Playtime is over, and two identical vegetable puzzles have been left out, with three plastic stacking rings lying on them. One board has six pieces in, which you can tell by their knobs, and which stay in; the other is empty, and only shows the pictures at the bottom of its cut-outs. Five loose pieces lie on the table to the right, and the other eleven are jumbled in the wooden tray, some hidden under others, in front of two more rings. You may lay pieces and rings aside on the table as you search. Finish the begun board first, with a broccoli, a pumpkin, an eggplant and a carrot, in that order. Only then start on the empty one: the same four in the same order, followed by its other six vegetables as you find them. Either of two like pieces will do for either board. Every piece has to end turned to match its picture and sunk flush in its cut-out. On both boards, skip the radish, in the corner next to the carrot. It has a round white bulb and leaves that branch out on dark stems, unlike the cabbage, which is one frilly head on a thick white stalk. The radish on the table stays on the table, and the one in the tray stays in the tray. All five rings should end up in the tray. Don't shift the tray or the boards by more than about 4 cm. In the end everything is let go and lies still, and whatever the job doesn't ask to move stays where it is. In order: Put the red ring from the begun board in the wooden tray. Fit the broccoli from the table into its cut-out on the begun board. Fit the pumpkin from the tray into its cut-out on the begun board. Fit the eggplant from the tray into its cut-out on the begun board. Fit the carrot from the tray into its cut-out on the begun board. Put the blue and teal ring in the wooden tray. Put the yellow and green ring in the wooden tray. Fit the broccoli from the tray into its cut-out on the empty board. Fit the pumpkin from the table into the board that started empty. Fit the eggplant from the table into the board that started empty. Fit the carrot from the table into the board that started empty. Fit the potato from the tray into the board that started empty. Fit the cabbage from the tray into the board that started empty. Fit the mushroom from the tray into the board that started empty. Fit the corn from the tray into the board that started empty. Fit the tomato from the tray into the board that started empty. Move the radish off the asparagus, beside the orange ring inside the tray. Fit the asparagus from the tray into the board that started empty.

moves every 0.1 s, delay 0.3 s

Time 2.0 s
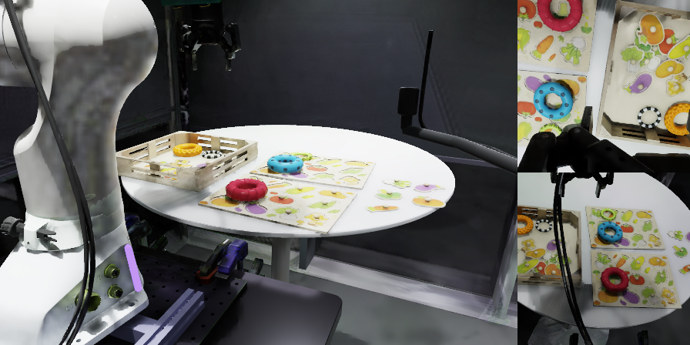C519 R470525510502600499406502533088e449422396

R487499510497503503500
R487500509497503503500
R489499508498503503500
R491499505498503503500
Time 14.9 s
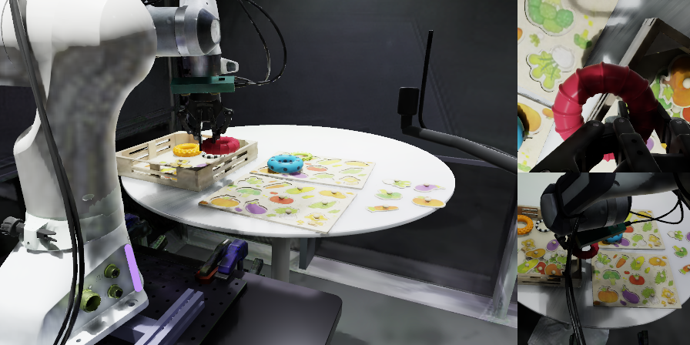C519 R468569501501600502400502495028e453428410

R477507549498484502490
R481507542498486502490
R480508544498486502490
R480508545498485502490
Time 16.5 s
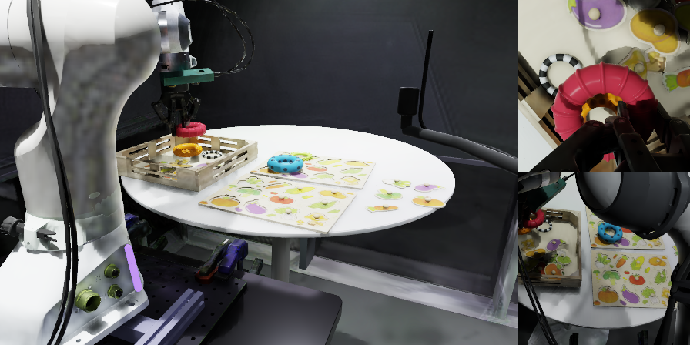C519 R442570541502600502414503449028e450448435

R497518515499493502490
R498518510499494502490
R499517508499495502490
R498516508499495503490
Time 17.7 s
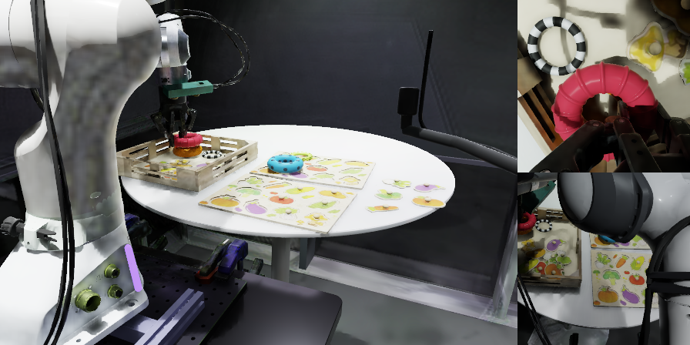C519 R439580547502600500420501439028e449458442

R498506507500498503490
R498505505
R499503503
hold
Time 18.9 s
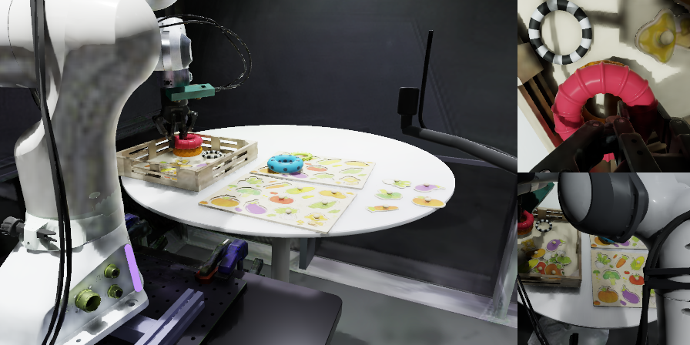C519 R439582550500600500422500437028e451462443

R501498498
R501498498
R501498498
R501498498
R501498498
R501499498
hold
R500500499500500499515
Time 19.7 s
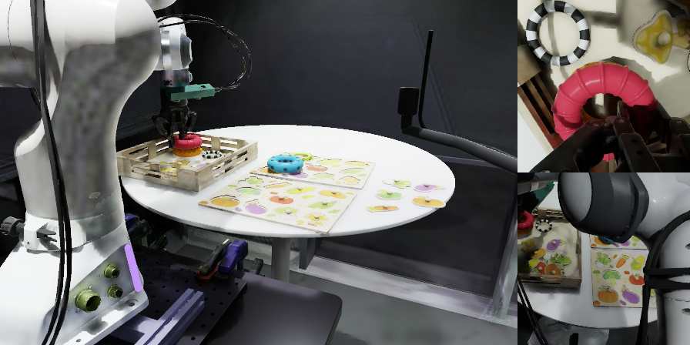C519 R439581550499600500422499437028e451461443

R500500500500500499515
R500500501500500499515
R500500501500500499507
hold
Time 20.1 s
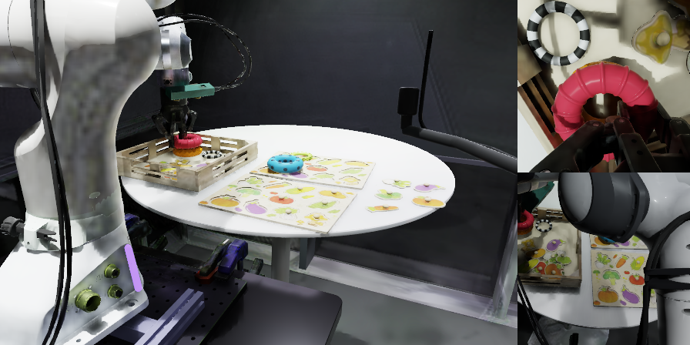C519 R439581550499600500422499437032e451461443

hold
hold
hold
hold
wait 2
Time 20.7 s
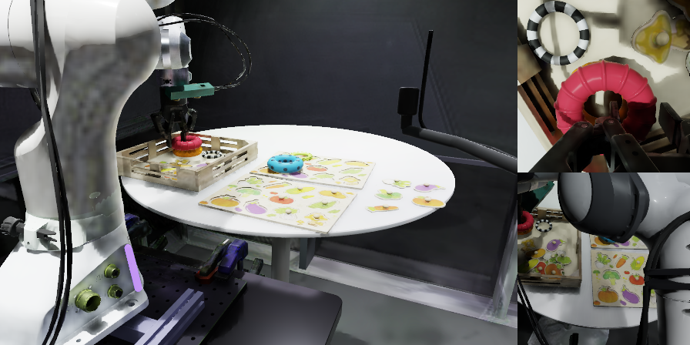C519 R438581550500600500422499437043e450461443

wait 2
R500489501
R500478501500502500500
R505468498500510500500
R510462494500518501500
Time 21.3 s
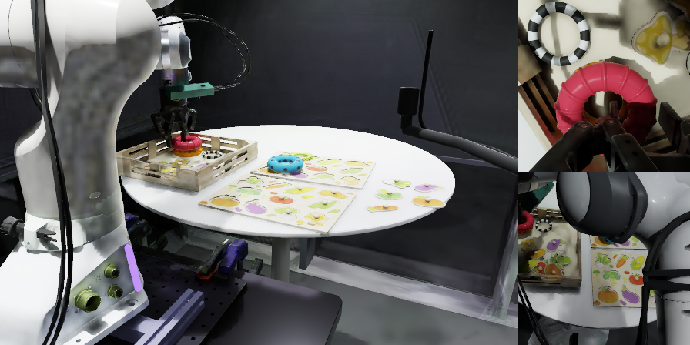C519 R439581550500600500422500437043e450461443

R520471487500524501500
R529482480500527500500
R535495473500528500483
R537502470500528501483
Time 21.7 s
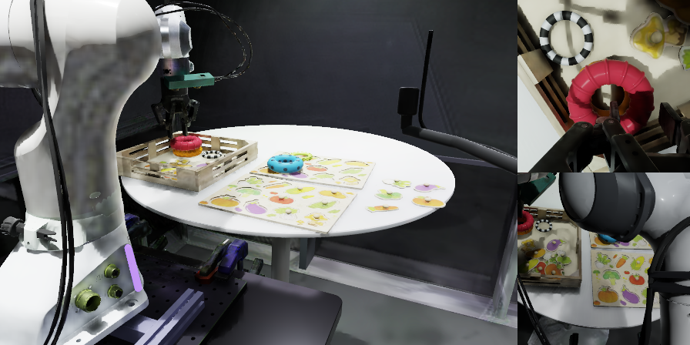C519 R441571550500600500415500447043e450456440

R536505471501529501487
R536505472501529501500
R535504473502529501500
R533503473502528501500
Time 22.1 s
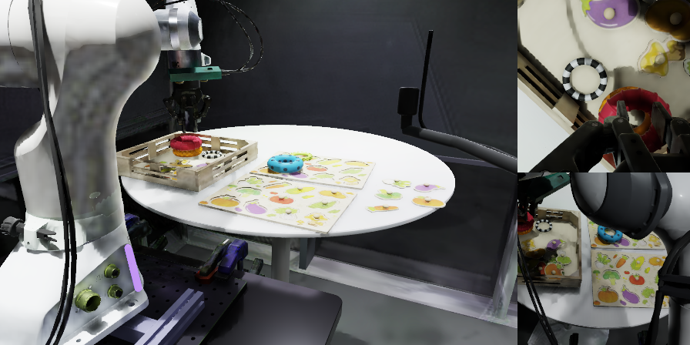C519 R451569545501600499405501468028e451451437

R533502474502528501500
R533502474502528501500
R533503474502529501500
R533503475503529501500
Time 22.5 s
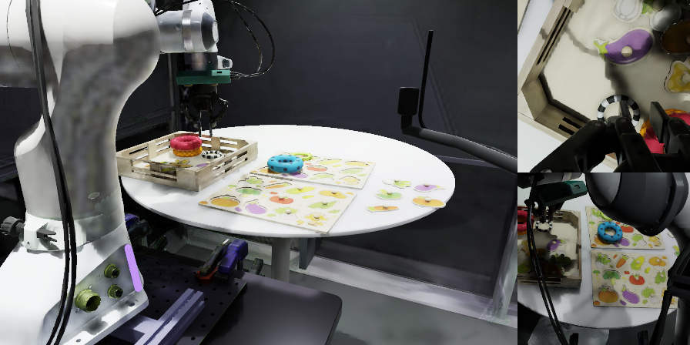C519 R463570538501600498400501496026e453448434

R533504475503529501500
R532504475502528501500
R532504475502528501500
R532503476502528501500
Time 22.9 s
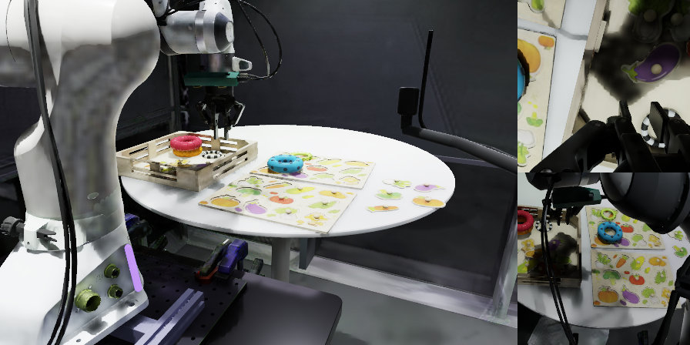C519 R475571531501600498403501524026e455444431

R532503477502528500500
R532504477502528500500
R532504477502528500500
R532505478502528501500
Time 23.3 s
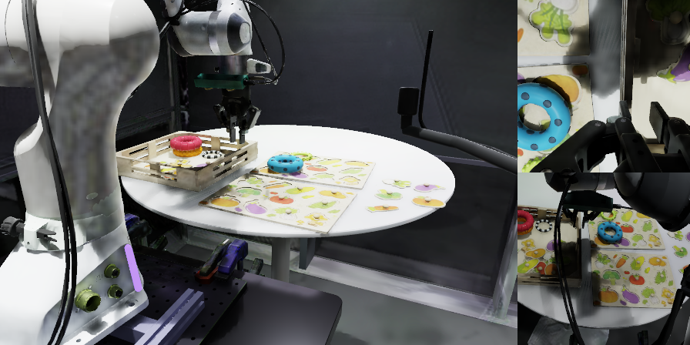C519 R487571524501600498413501550026e457442428

R533505478502528501500
R533505478502528500500
R533505478502528500500
R532505479502528500500
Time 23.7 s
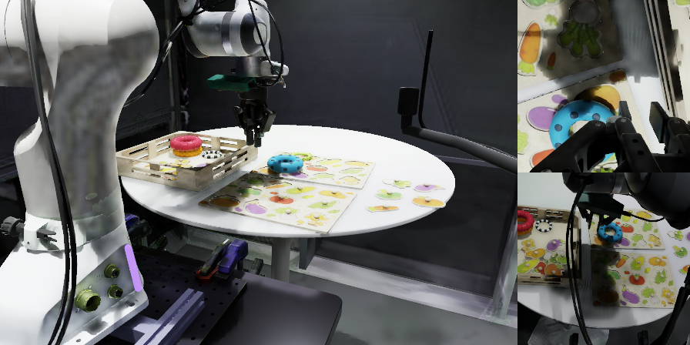C519 R498571517500600498430502572026e459441426

R532505479502528500500
R532505479502528500500
R533505479502528500500
R533505480502528500500
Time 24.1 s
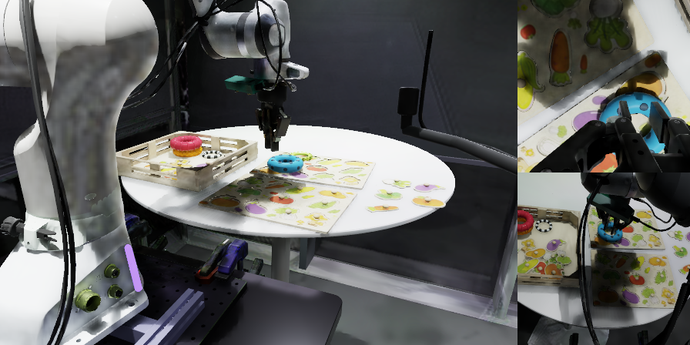C519 R509572511500600498453502588026e462440425

R533506480502528500500
R533507480502528500500
R534508480501528500500
R534509481501528500500
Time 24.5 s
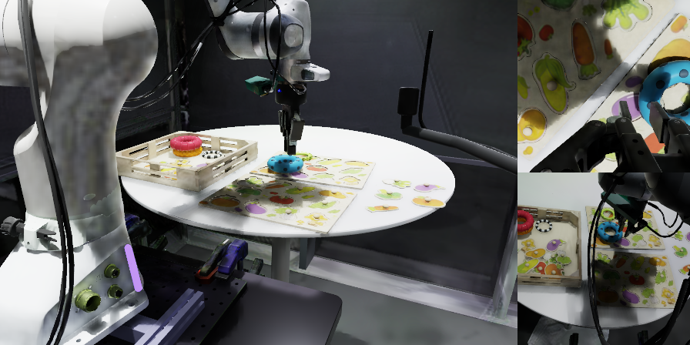C519 R522572503500600499483501599026e464440424

R535510481501528500500
R535511482500528500500
R536513482500527500500
R537513483500527500500
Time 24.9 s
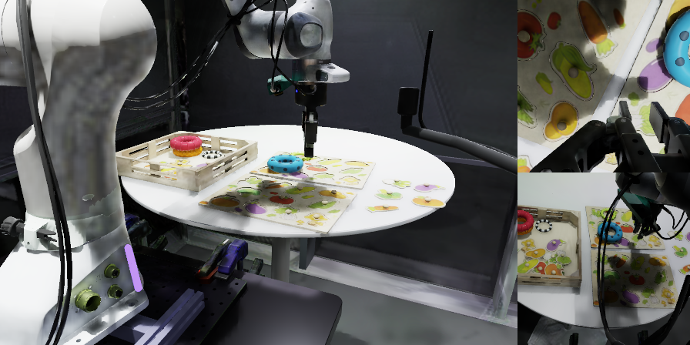C519 R532571497500600500508500600026e467440423

R538513485500528500500
R540513486499528500500
R540513486499528501500
R540513486499527501500
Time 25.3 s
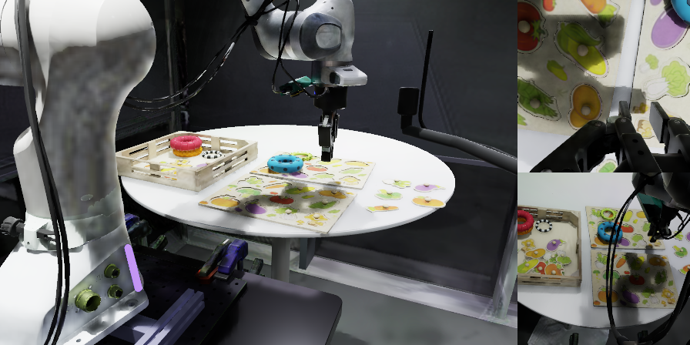C519 R542572490500600500535500594026e469441422

R540514486499527501500
R541514486499527501500
R540514486499528501500
R539514487499527501500
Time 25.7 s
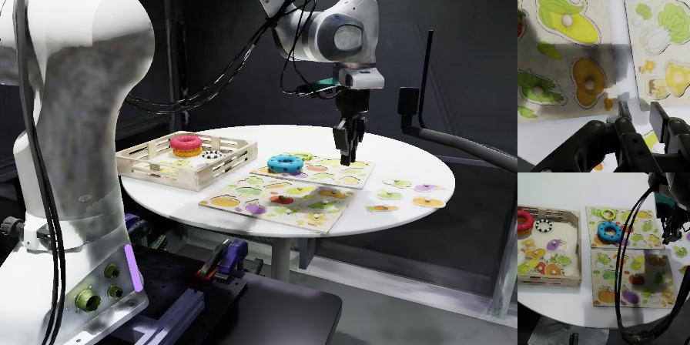C519 R554572484500600500559499581026e473443423

R529514492499520501500
R526514494499517501500
R522514496499515501500
R521514496499514501500
